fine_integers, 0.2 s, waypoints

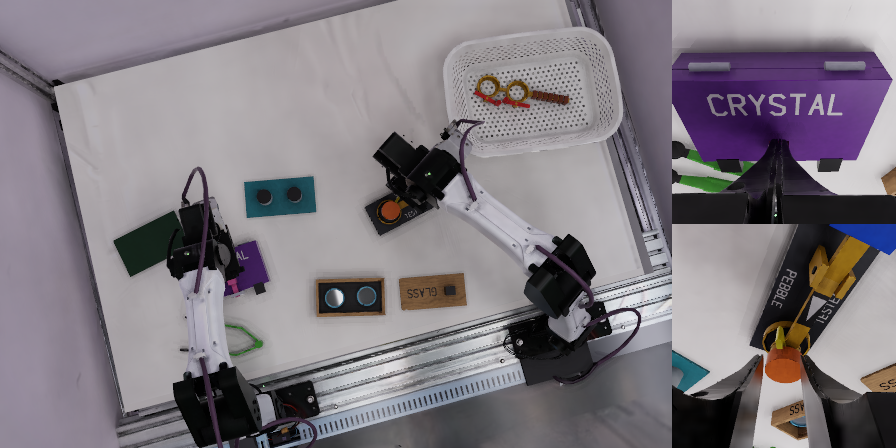R 344 -69 95, 14 -10 -98, -82 -57 -6, 23. L 291 309 55, 9 1 -100, 7 -100 -1, 0. Camera 219 108 1322, 8 -2 -100, -26 -97 0
34399,-6927,9490,27502,-14431,2753,2283,29080,30921,5461,-31285,-1123,-1345,0

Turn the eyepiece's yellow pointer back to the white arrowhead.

34445,-6885,9195,27510,-14408,2728,2364,29083,30925,5438,-31283,-1124,-1336,0
